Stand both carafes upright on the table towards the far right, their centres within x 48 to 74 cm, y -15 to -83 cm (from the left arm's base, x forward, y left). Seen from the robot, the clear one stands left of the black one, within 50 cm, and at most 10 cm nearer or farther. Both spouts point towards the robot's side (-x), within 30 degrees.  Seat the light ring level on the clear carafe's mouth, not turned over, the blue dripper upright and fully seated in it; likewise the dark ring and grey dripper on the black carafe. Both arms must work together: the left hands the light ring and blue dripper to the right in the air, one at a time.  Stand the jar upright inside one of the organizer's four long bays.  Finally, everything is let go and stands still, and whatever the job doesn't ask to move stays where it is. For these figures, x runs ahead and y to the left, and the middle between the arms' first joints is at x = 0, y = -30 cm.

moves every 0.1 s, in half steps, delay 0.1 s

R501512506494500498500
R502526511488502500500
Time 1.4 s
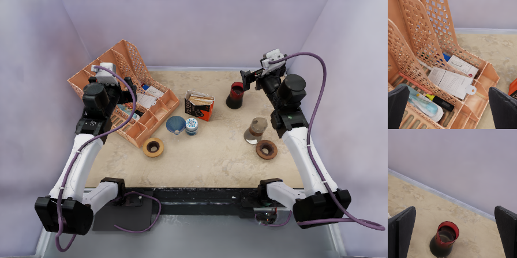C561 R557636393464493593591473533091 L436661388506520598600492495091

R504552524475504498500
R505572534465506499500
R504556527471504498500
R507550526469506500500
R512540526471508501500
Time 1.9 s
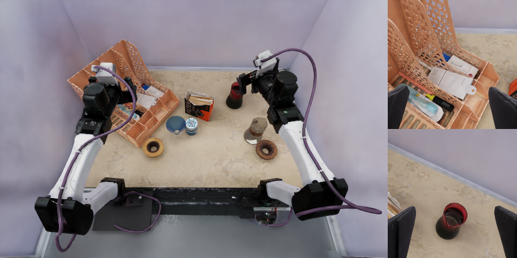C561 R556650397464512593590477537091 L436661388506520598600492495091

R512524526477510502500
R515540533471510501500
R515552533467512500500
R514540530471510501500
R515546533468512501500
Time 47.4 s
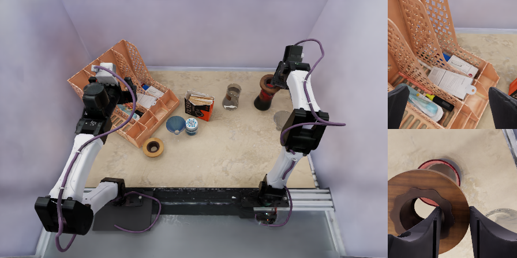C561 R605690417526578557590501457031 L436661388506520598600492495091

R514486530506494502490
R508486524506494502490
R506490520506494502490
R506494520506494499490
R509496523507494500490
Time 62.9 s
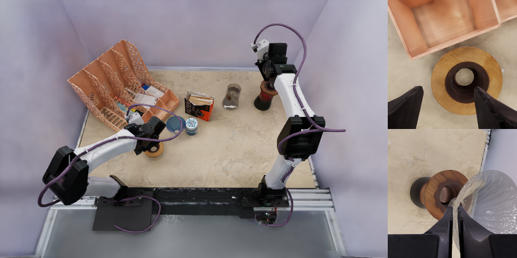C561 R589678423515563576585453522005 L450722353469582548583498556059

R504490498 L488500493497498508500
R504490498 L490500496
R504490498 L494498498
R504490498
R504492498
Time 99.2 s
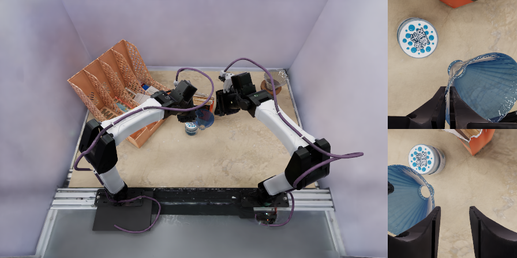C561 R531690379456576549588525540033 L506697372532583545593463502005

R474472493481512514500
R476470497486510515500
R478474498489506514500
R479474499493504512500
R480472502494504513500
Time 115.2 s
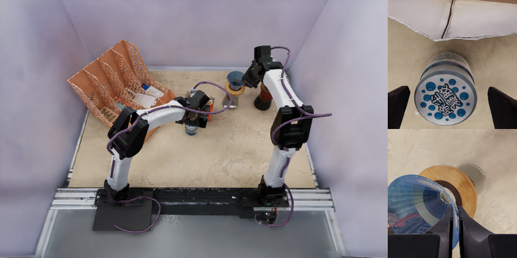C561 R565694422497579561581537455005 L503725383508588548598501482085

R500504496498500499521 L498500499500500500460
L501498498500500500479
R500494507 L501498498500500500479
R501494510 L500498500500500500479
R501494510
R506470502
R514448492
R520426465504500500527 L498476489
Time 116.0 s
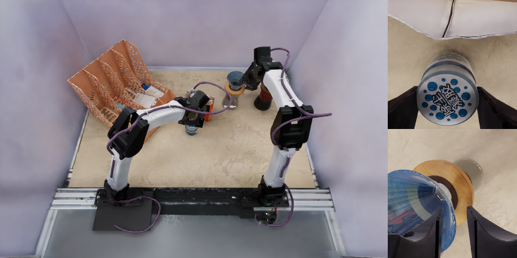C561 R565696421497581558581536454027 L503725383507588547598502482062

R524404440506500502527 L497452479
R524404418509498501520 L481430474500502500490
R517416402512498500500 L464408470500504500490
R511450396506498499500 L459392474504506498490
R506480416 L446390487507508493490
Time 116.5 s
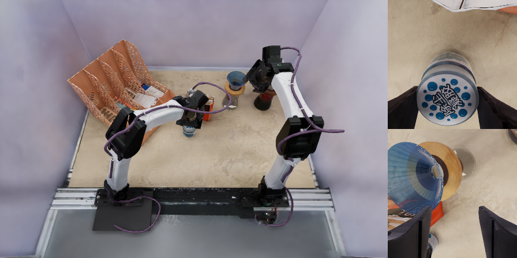C561 R569685409497580560581537454054 L500722380505589545598504481062

R506490442 L432402495506510494490
R506494454 L415418503505512496490
R505490465 L426438508504510498490
R503484476 L430438505504512498490
R503478488 L434434503505516496490
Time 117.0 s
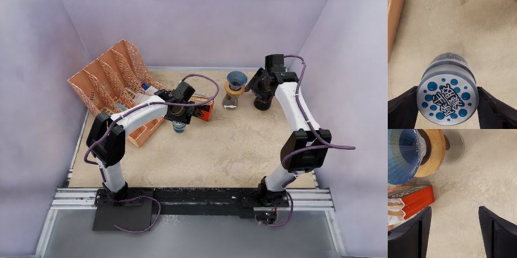C561 R569686399498581559581536454054 L488709379508589545597503477062

R504482490 L427428503505518496490
R503486492 L436434504508514495490
R503486492 L435432506508514495490
R503486492 L434436503508516495490
R502490494 L423434501505518496490
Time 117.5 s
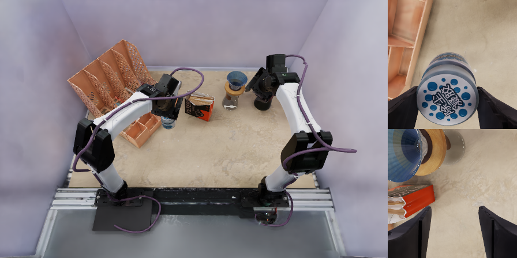C561 R569684399497580560581537454054 L475702380511589544596502471062

R500496496 L435440501507514497490
L436436500507516497490
L439434499508518495490
L430426503506520494490
L441426507509514494490
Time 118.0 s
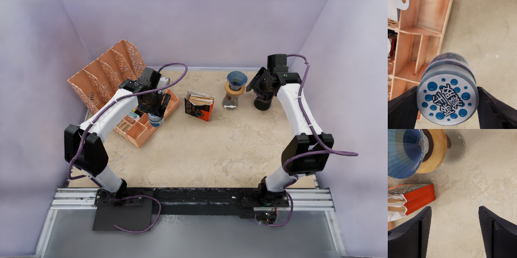C561 R570683398497580560581537455054 L461697379513590541594502466062

L441420510514516492490
L442420509514520492490
L427420506513522491490
L438426508514518492490
L439444506516520494490
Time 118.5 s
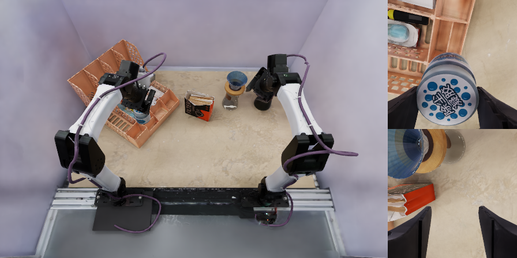C561 R570683398497580560581537455054 L447691381515591539592501462062

L441464503513524494490
L431474504513526494490
L427492506513524494490
L443506504512524496490
L464516501510524495490
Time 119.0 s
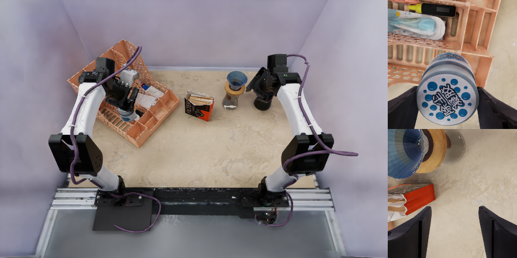C561 R570683398497580560581537455054 L431690381519590539589500455062

L476510508513522494490
L479500518516518494490
L488490523518512495490
L492492521516510494490
L495496518513510494490
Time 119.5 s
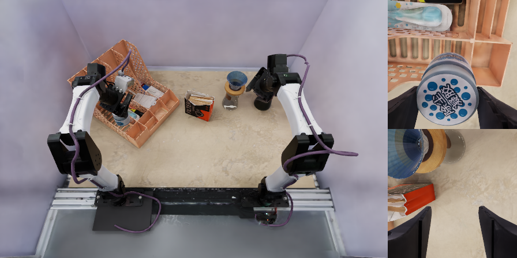C561 R570683398497580560581537455054 L425696380522591536586499448062

L494498517513508494490
L491498518513508494490
L492498521513506494490
L492498521513506494490
L494494520513506494490
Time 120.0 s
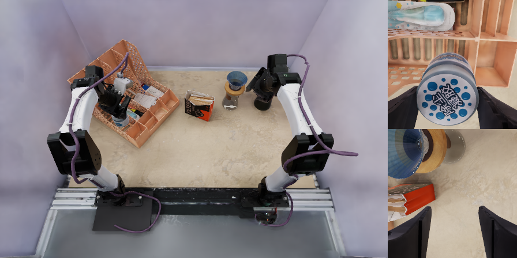C561 R570683398497580560581537455054 L423698380524590536584499446062

L498492518510506495490
L503490518510504495490
L504488517510504495490
L504488517510504495490
L504488517509504494490
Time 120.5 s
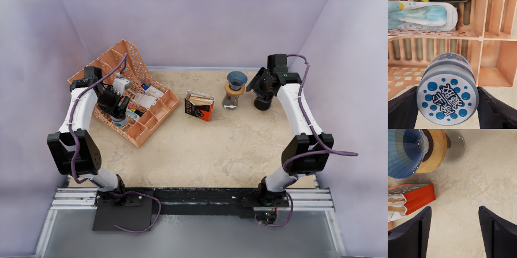C561 R570683398497580560581537455054 L422699380524590537584500445062

L504488517509502494490
L501490513508502495490
L501492510
L501494506
L501496503
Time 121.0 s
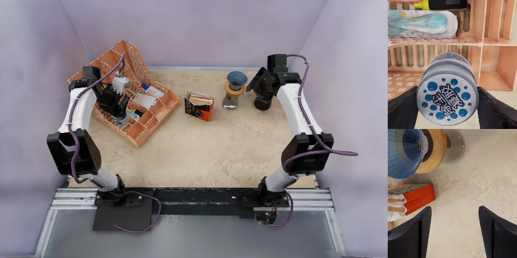C561 R570683398497580560581537455054 L423698382527588540583500444062

L499496502
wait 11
L501508503500502500490
L500520507499506502490
L501532506499506502490
L501542506
L502554501
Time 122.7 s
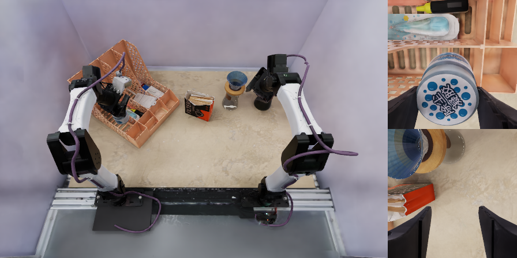C561 R570683398497580560581537455054 L423698383527587541582501443062

L502566497
L503580495494502498490
L504588498
L504594498
L504596498
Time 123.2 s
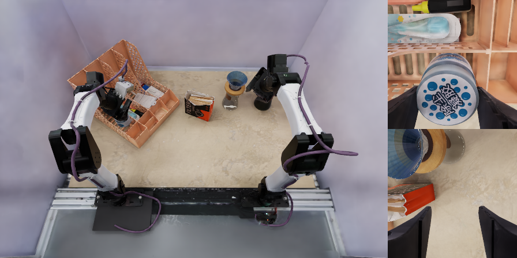C561 R570683398497580560581537455054 L423707383528587540581501442062

L503586499
L503576502
L502562501
L503554499
L502542497
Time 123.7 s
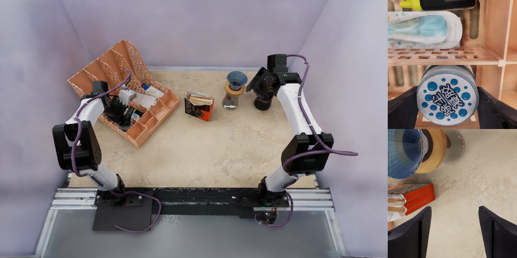C561 R570683398497580560581537455054 L423719383528588540581501442062

L503534495
L504526493
L504524493
L504524493
L504522493
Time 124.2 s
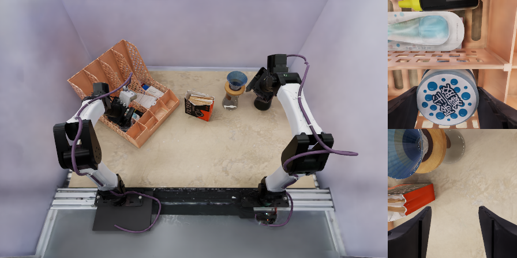C561 R570683398497580560581537455054 L422721383528587540581501442062

L504514493498502499514
L503506495498502499510
L503502495498502499509
L503502492
L503502492
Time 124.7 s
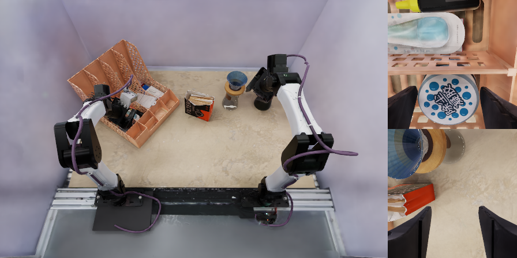C561 R570683398497580560581537455054 L423723384528587541581501441072

L503502492
L501484491
L501464491
L503430492
L500396500
L502378489504500500518
L505378465503500499518
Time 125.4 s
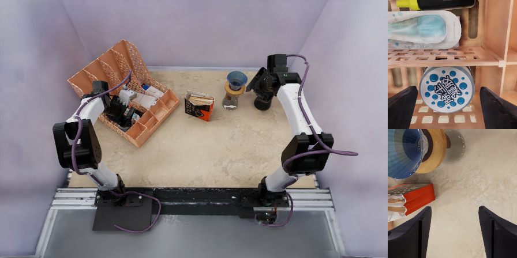C561 R570683398497580560581537455054 L423717384528588539581500441074

L510408440500500500514
L511436434
L508460439
L508474446
L505486451494498498500
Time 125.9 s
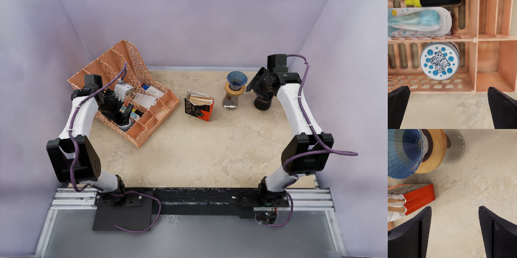C561 R570683398497580560581537455054 L424702377528586542581502441089

L504494460493498500500
L503494466
L503492469
L503492466
L503488466
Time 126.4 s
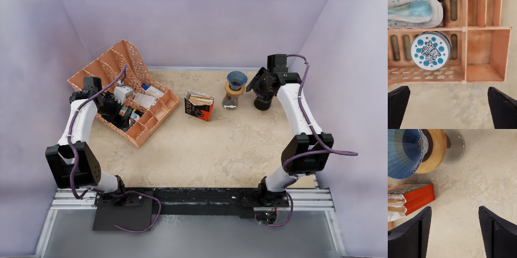C561 R570683398497580560581537455054 L425701373529587540581501441089

L503490466
L501492472
L501496477
L500498481
L501498484
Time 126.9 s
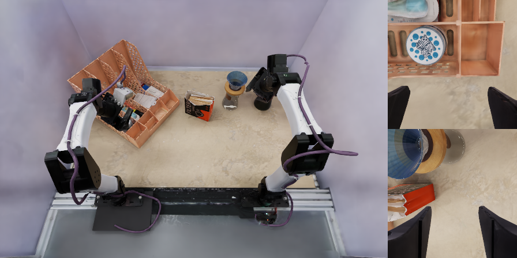C561 R570683398497580560581537455054 L425700370529587540581501441089

L500498486
L500496486
L500498486
L499498490
L499500494
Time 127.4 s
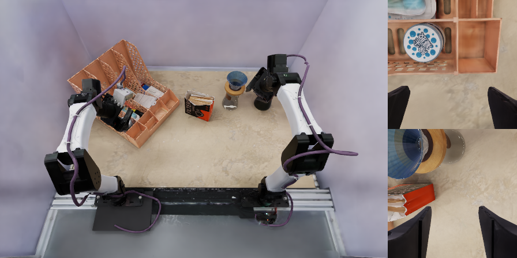C561 R570683398497580560581537455054 L425699369529587540581500441089

hold
hold
L496502502
L496502502
L496502502
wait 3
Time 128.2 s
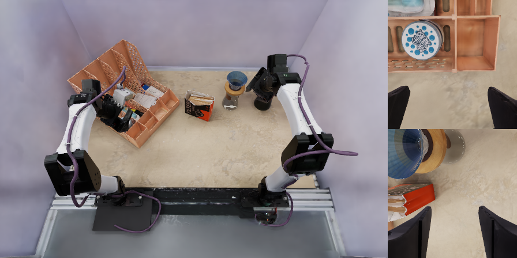C561 R570683398497580560581537455054 L425699368528588539581500441089

hold
hold
hold
hold
hold
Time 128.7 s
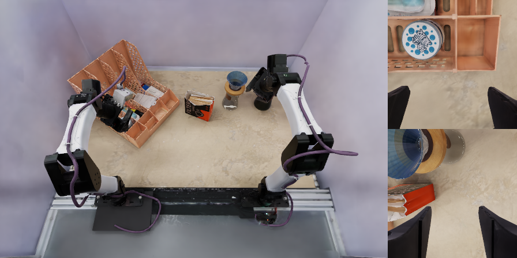C561 R570683398497580560581537455054 L425699368528588539581500441089

hold
hold
hold
hold
hold
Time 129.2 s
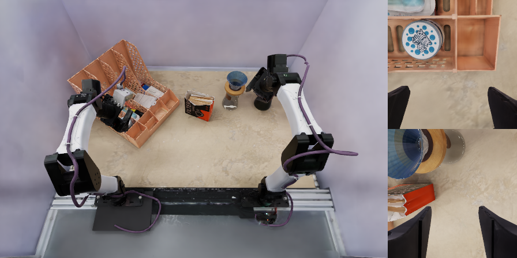C561 R570683398497580560581537455054 L425699368528588539581500441089

done
